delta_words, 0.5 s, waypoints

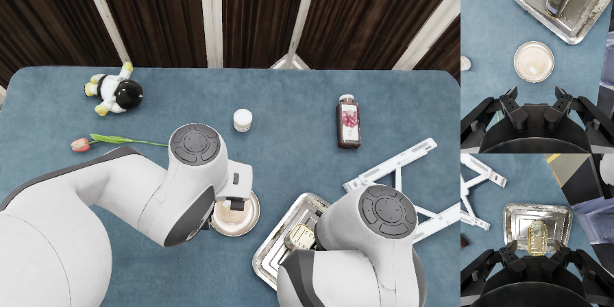R 197 713 87, 1 100 1, -58 1 -82, 85. L -42 729 180, 1 100 0, -10 0 -99, 85. Camera 843, 1 93 38, 100 -1 0

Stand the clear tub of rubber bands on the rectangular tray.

R left 1 down 10 near 2 tipnear 1 cw 1 L right 7 down 17 away 3 tipaway 0
